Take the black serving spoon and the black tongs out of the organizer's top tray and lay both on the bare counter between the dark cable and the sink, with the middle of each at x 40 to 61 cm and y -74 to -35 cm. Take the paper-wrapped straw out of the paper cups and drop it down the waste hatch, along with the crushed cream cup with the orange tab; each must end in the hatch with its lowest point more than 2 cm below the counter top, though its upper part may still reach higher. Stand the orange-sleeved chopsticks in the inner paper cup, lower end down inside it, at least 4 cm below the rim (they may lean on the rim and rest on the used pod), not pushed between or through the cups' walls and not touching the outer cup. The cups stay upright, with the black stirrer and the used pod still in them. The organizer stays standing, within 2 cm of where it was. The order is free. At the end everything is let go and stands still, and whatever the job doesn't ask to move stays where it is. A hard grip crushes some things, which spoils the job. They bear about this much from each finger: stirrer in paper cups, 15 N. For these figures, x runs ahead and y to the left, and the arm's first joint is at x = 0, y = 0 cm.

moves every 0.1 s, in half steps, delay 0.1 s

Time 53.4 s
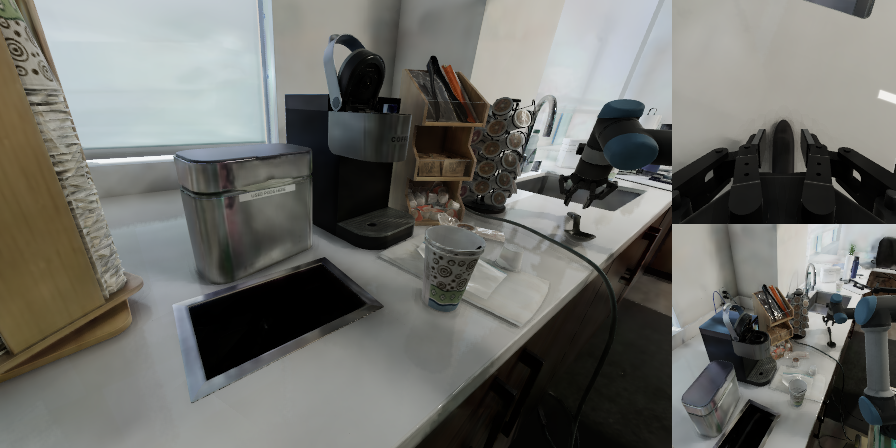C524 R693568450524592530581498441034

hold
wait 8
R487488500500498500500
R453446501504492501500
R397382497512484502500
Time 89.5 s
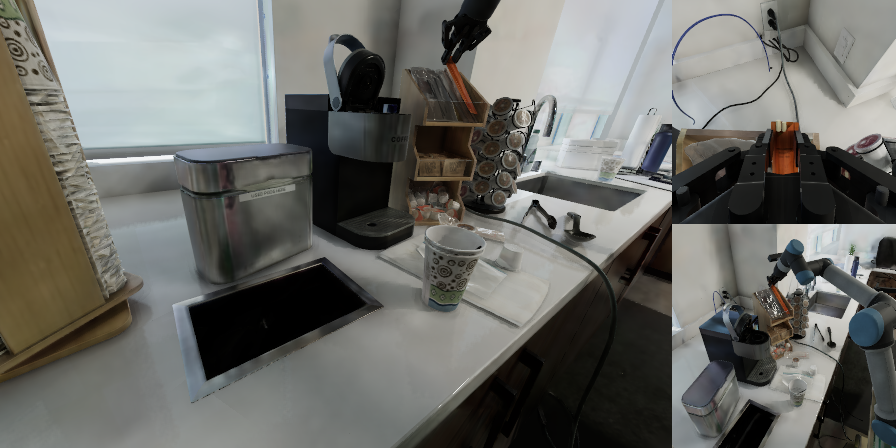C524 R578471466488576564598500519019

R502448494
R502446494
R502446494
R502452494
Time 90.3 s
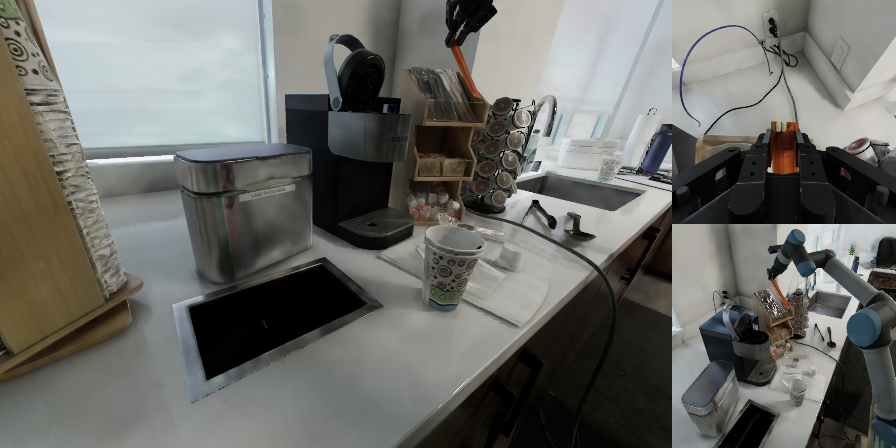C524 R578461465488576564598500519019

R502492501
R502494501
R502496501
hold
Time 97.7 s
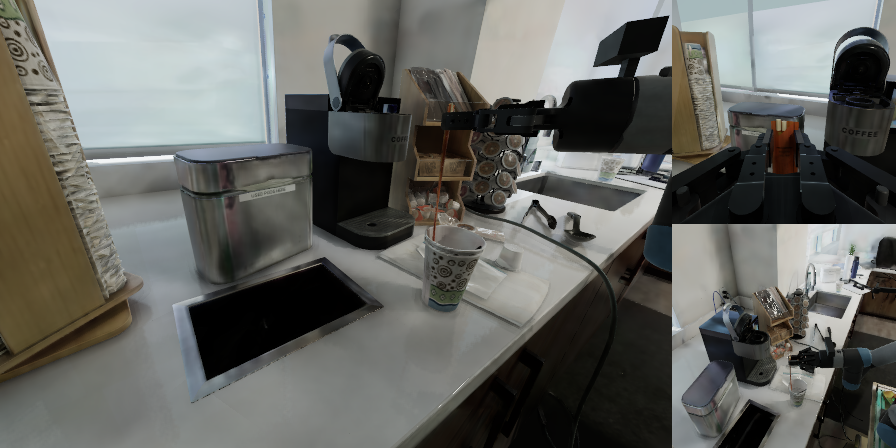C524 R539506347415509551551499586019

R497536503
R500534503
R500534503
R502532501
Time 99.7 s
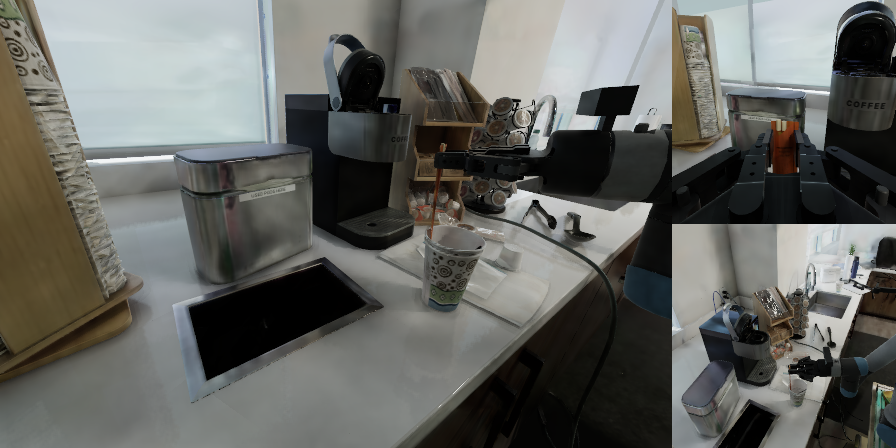C524 R539518347415509551551499586019

R502512504
R502512504
R502512504
R502510504
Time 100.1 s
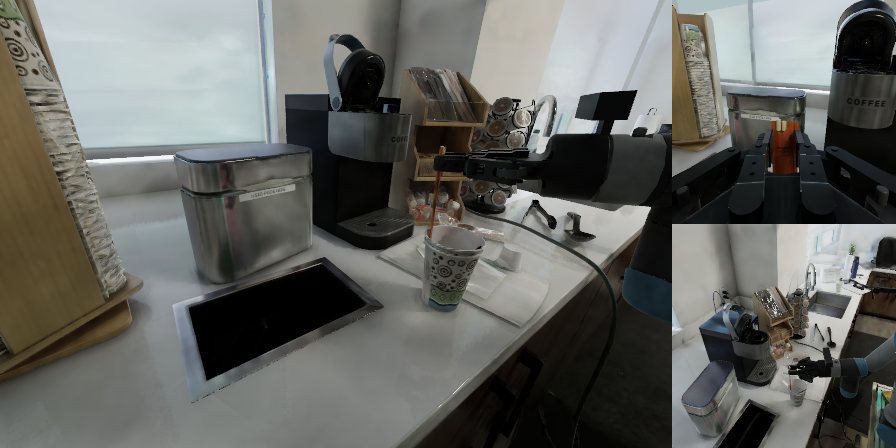C524 R539520347415509551551499586019

R502508504
R502506504
R502506504
R502504504
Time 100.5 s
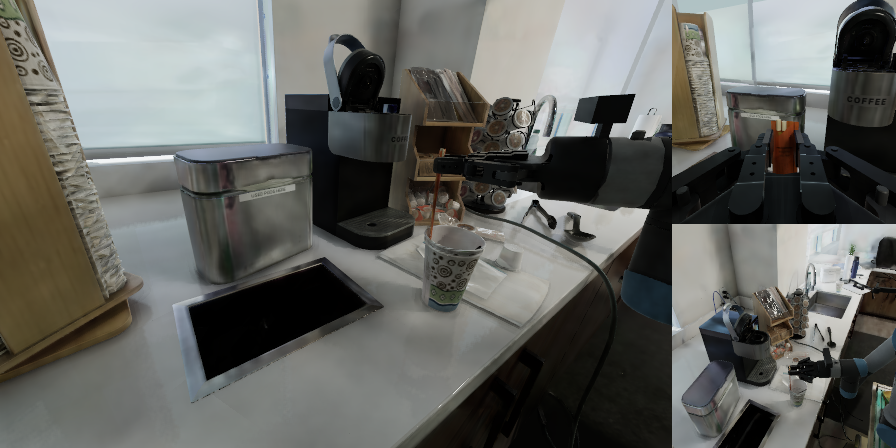C524 R539520347415509551551499586019

R502504504
hold
hold
hold
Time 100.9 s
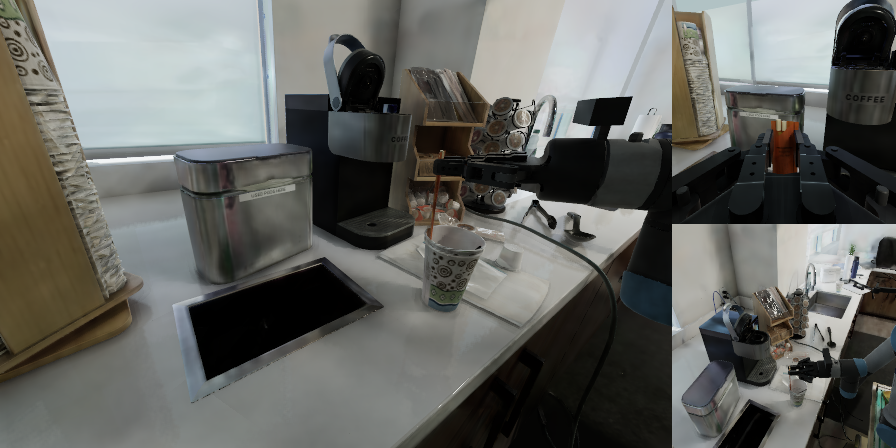C524 R539521348415509552552500586019

hold
hold
R500498497500500500540
R500498497500500500540
R501498498500500500540
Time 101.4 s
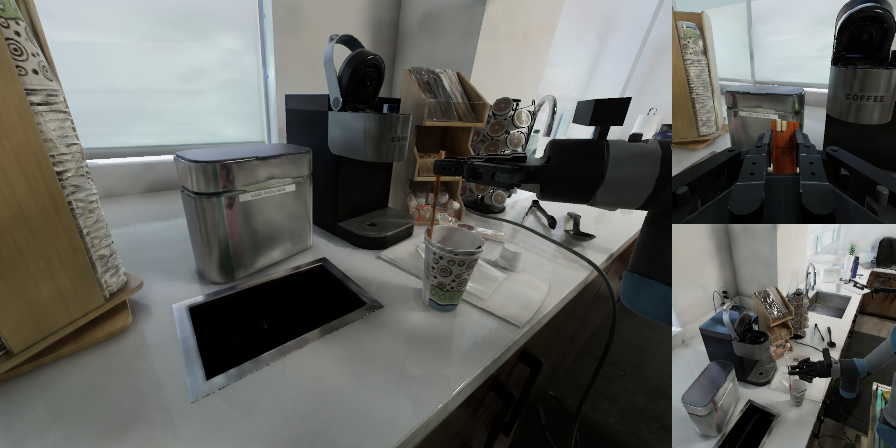C524 R539521348415509552552500586019

R501498498500500500540
R501498498500500500537
R500498500500500500522
R507488495500500500511
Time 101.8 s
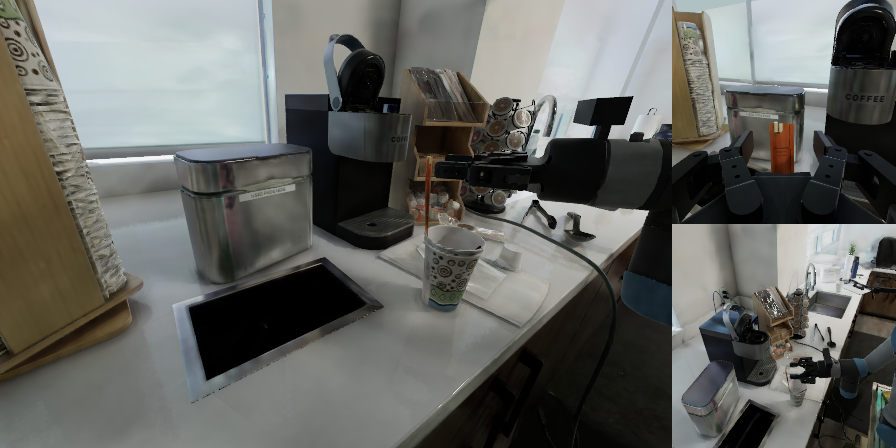C524 R539521348415509552552500586059

R512480492500500500511
R519470489
R523466488
R519472489
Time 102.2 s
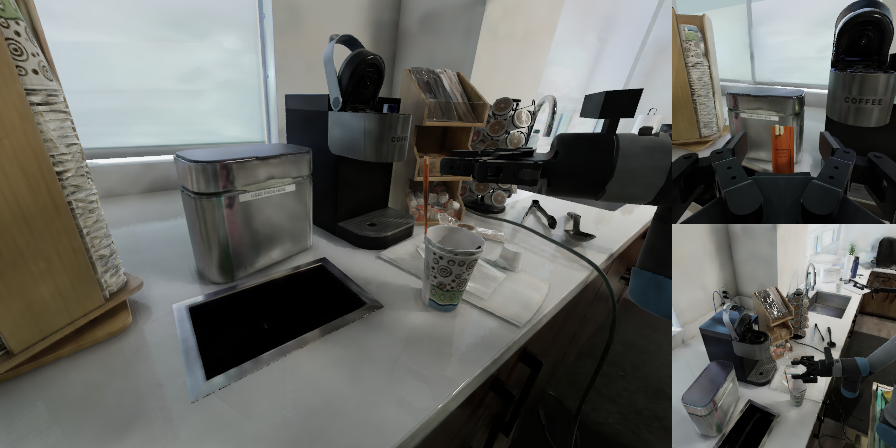C524 R540519347415509552552500586069

R519472489
R519470489
R521466486
R524464486
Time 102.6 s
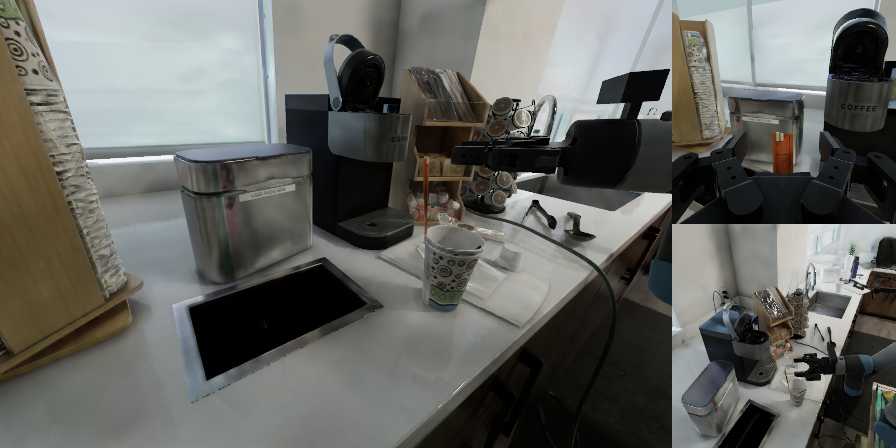C524 R543515345415509552552500586069

R520470488
R515480491
R508488496
R504494498
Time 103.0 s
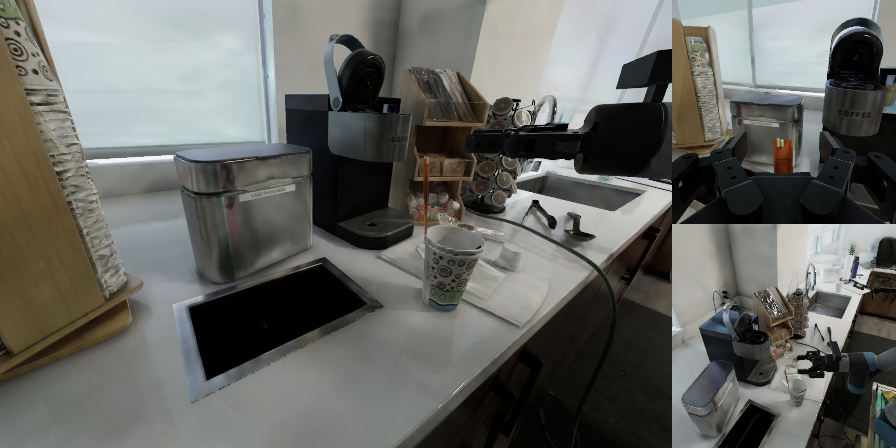C524 R545511344415509552552500586069

hold
hold
hold
hold
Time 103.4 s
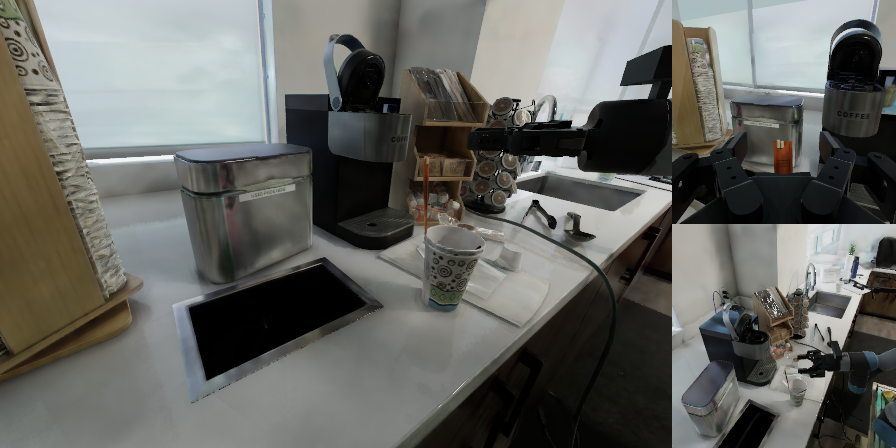C524 R545511344415509552552500586069

hold
hold
hold
hold
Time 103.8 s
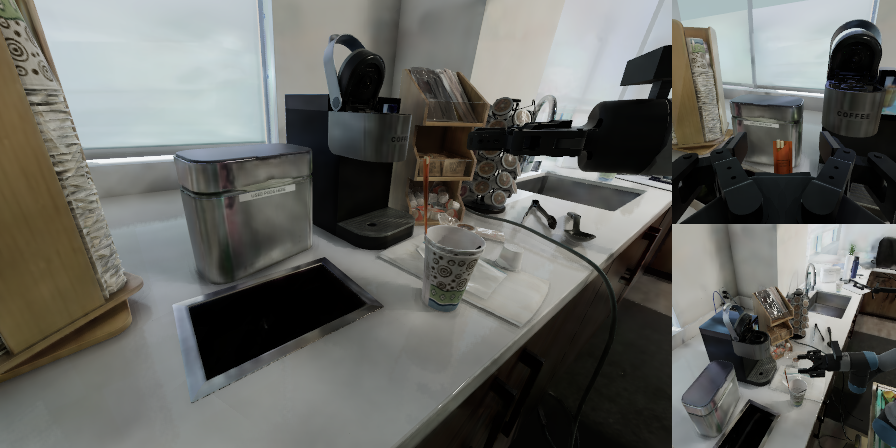C524 R546511344415509552552500586069

hold
hold
hold
hold
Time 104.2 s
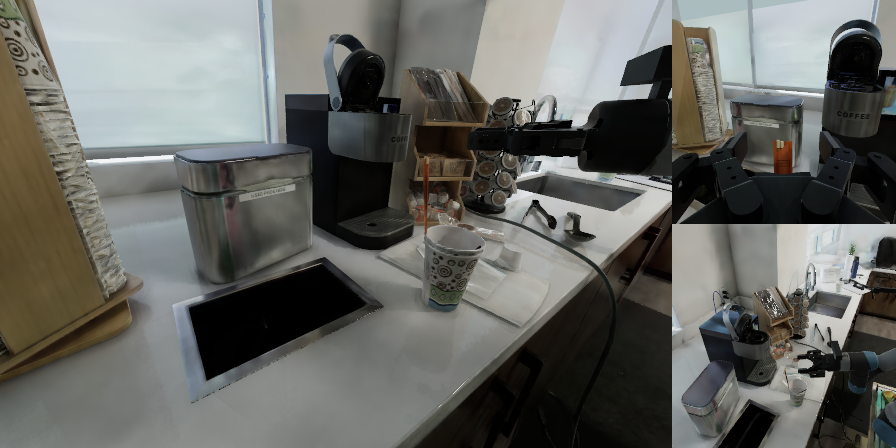C524 R546511344415509552552500586069

hold
hold
hold
hold
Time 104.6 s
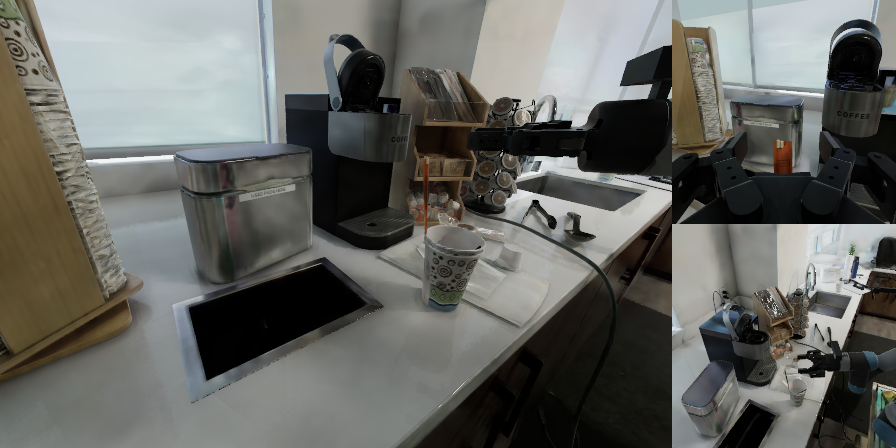C524 R545511344415509552552500586069

done
